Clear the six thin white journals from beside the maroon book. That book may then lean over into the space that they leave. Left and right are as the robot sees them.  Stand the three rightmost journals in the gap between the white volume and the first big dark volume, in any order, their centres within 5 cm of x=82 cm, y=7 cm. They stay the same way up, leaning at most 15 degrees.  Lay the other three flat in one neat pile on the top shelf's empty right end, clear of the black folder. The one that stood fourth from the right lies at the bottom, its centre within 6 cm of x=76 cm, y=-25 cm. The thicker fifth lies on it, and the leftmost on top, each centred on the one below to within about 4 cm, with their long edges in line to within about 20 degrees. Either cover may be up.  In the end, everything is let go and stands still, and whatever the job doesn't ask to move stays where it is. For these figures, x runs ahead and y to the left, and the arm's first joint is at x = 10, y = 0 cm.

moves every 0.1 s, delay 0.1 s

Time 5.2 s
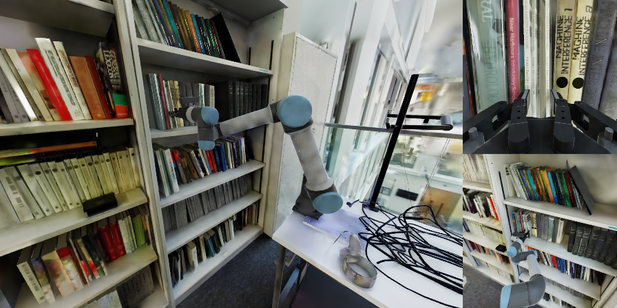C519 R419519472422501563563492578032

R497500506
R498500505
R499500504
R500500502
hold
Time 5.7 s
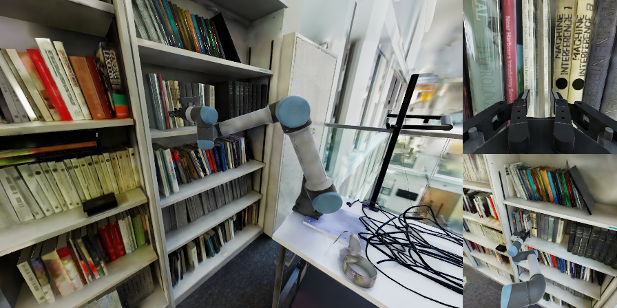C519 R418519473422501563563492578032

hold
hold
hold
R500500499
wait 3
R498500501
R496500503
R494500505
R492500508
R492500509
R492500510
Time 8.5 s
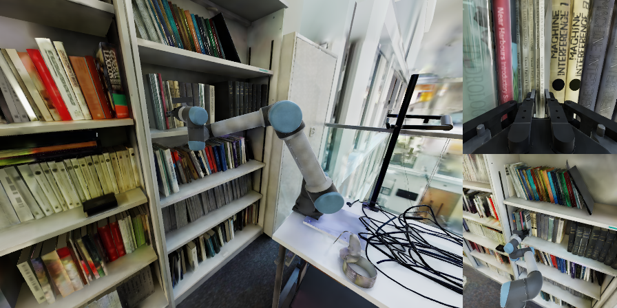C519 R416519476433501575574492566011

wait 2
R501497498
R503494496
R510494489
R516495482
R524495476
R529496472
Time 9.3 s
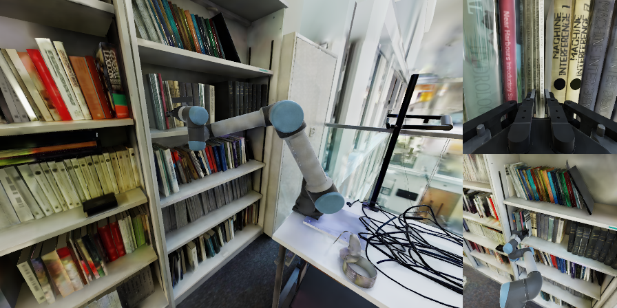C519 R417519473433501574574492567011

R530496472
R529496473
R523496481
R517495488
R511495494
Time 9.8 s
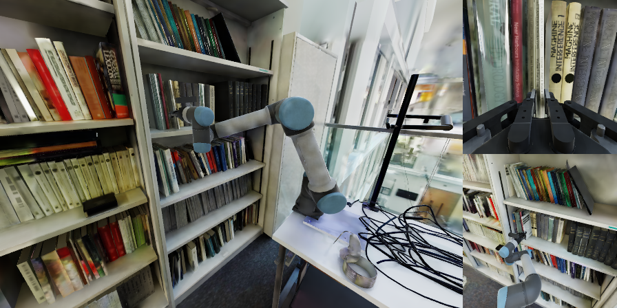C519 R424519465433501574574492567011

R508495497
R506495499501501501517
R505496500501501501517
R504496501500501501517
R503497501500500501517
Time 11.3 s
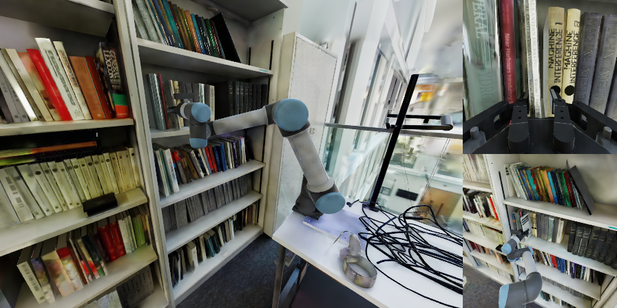C519 R419514472433499575574493566028

R494506504500500498472
R495506504
R496506503500500499486
R496506503500500499489
R497502502500500499489
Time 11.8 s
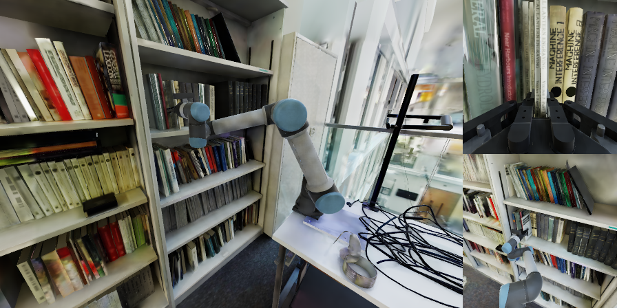C519 R419514473433499574574493567011

R497498502500500499489
R498495502
R498492502
R499492501
R500493501
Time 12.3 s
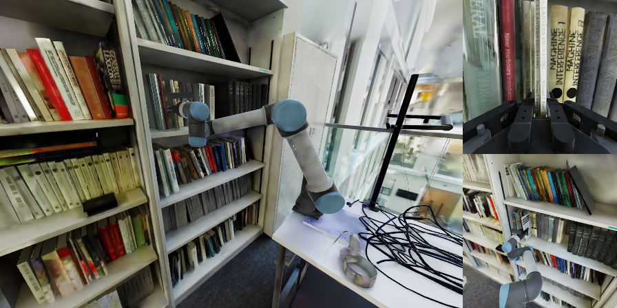C519 R418514473433500574574492567011

R500494500
R501495500
R501495500
R501496500
R501496500
R501497500
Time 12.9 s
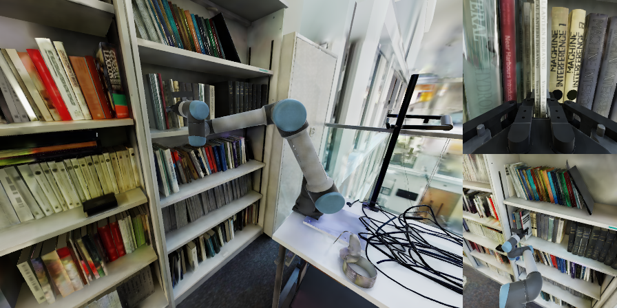C519 R418513473433500574574492567011

R501497500
R501498500
R501498500
hold
hold
hold
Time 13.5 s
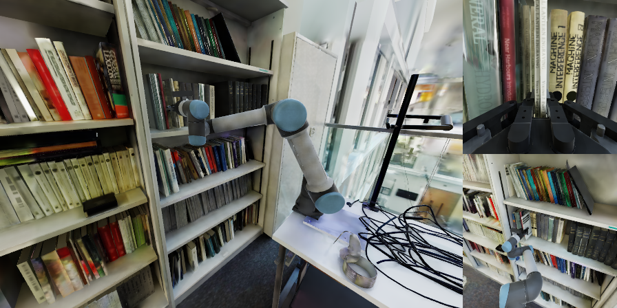C519 R418512473433500574574492567011

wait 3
R506501493
R512501486
R525501472
R535502459
R543502448
R548502442
R552503440
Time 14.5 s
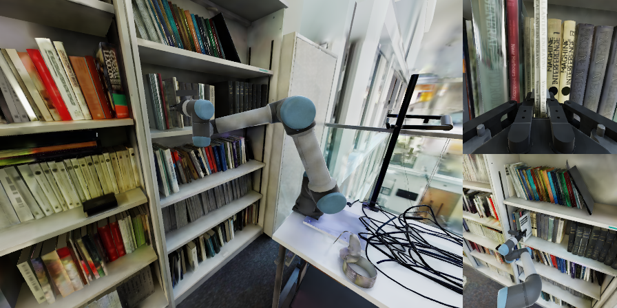C519 R426511465433499575574492566011

R554503439
R562503459
R568503478
R576503512500501499490
R580504539
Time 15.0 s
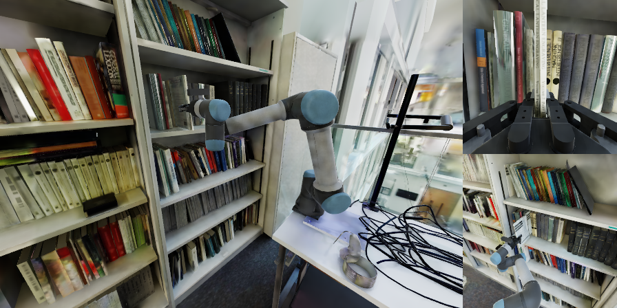C519 R443511451433499575574492566011

R584504560
R585504573499501500490
R586505579
R586505582
R587505583
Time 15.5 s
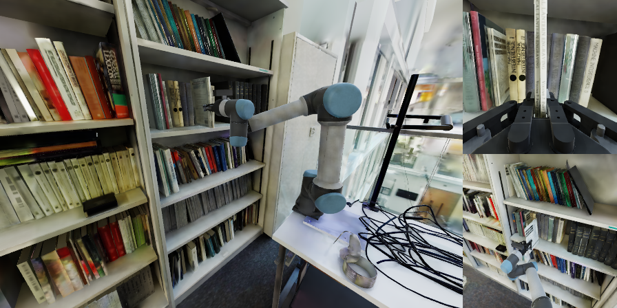C519 R467511469434500575575493566011

R587505583499501500490
R587506583
R586506582
R575506580499502499490
R564506578
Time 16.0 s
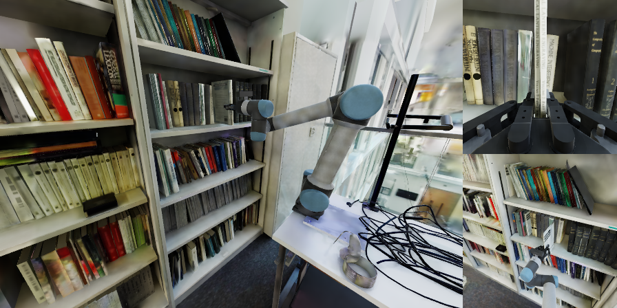C519 R493511495435499576576493565011

R533507570
R506506563
R481506556
R465505552
R455504549
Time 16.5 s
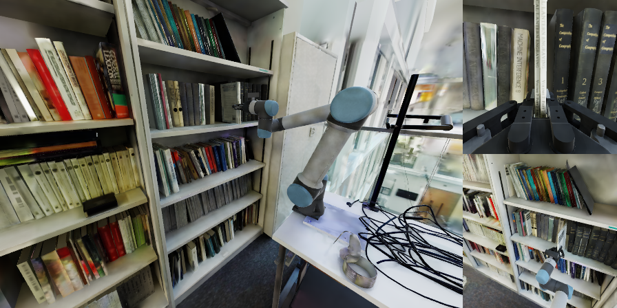C519 R502511516436500577576493564011

R450504547
R447504547
R446504546
R446504544
R448504543
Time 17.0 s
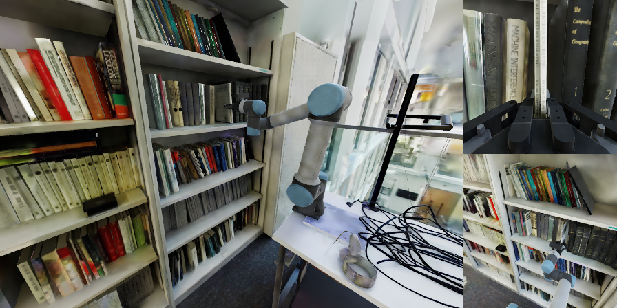C519 R486511531436500577577493564011

R457507534
R467510525
R478512516
R486514509
R492512505
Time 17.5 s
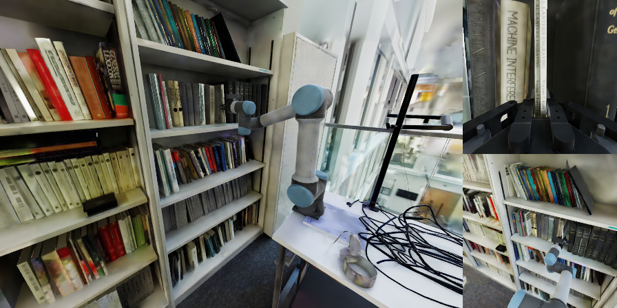C519 R476513539436500577577493564011

R495509502
R496507501
R497506500
R497505500
R497505500
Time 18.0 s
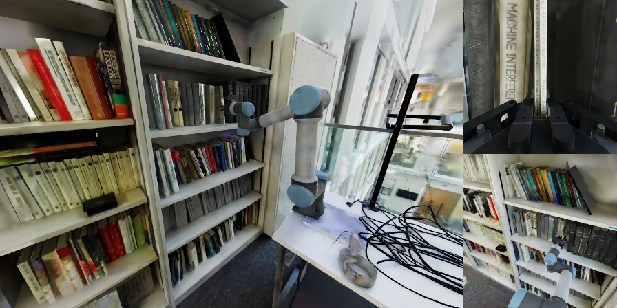C519 R475514540436500577577493564011

R497505500
R498504500
R499503500
hold
hold
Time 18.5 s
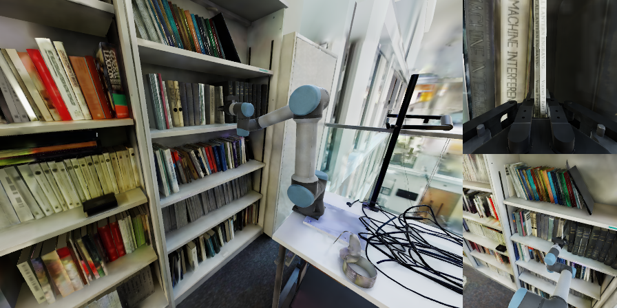C519 R475515540436500577576493564011

hold
R500501500500500500514
R500501500500500500512
R500501500500500500512
R500501500500500500512
R506501493500500500505
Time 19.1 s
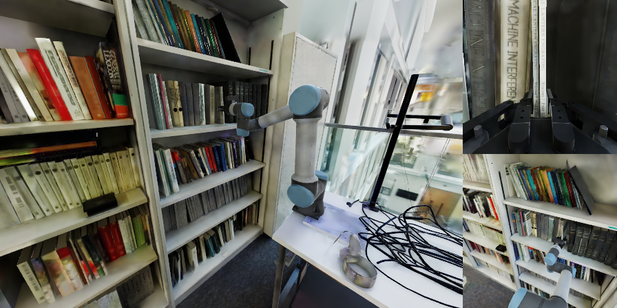C519 R475515540436500577576493564024

R512500485
R524499471
R534498458
R542497448
R547496442
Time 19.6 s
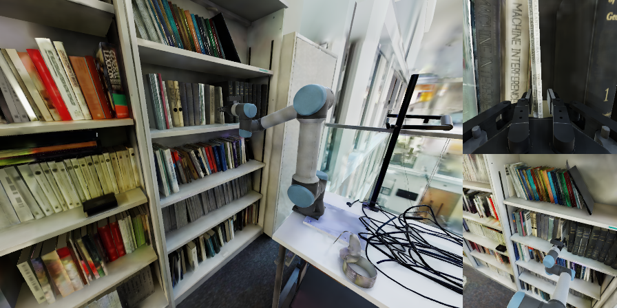C519 R479516535436501577576493564023

R534488435500497500500
R519480430500494500500
R492467427500489499500
R470457426500485499500
R454450425500482498500
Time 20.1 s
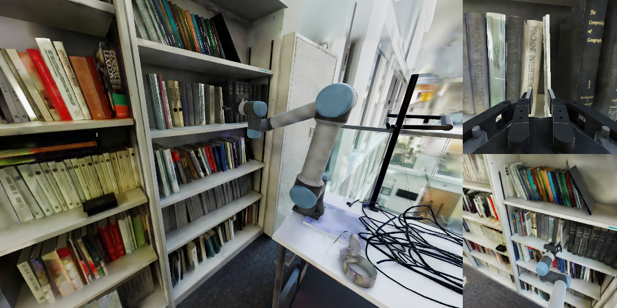C519 R487512516432501574573493568023

R444444425500481498500
R438441426500480498500
R433440427500480498500
R428442431501479498477
R424443434501479498477
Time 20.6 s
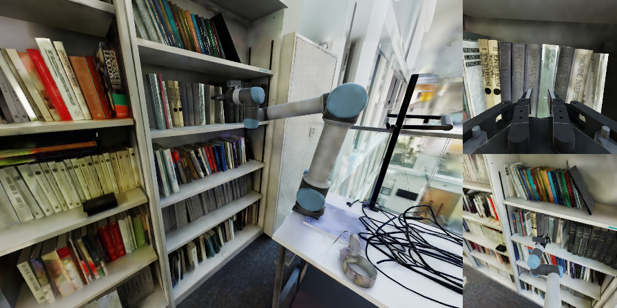C519 R468496492418504557557492582023

R419445439501479498477
R415447443501479498490
R413450447501480498490
R412452451501480498500
R418462463501484498500
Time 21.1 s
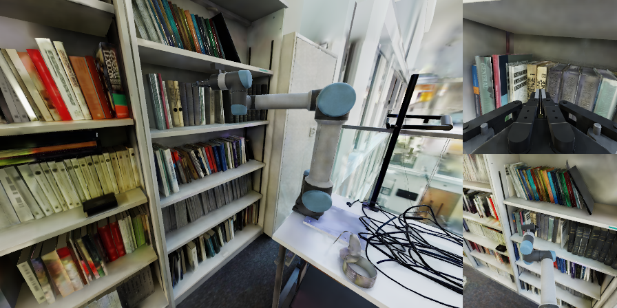C519 R446482476409505540540491591001

R425470473501487499500
R433481487500491499499
R439489498500494500499
R445495505500497500499
R449499509
